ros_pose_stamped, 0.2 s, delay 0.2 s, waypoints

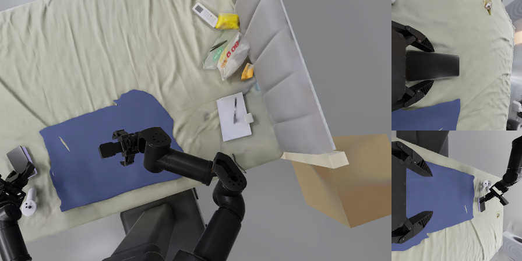R 405 -32 203, 0 63 -78, 100 0 0, 94. L 489 499 23, 60 13 -79, 22 -98 0, 82. Camera 331 -357 1195, 5 -1 -100, -32 -95 0
right_pose: {position: {x: 0.4051, y: -0.0318, z: 0.2029}, orientation: {x: -0.666, y: -0.667, z: -0.235, w: 0.238}}
right_gripper: {position: 0.0942}
left_pose: {position: {x: 0.4894, y: 0.4991, z: 0.0228}, orientation: {x: -0.939, y: -0.103, z: -0.326, w: 0.034}}
left_gripper: {position: 0.0819}

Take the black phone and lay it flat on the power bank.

right_pose: {position: {x: 0.4059, y: -0.0315, z: 0.2034}, orientation: {x: -0.665, y: -0.667, z: -0.236, w: 0.239}}
right_gripper: {position: 0.0944}
left_pose: {position: {x: 0.4887, y: 0.4982, z: 0.0196}, orientation: {x: -0.940, y: -0.105, z: -0.324, w: 0.033}}
left_gripper: {position: 0.0463}
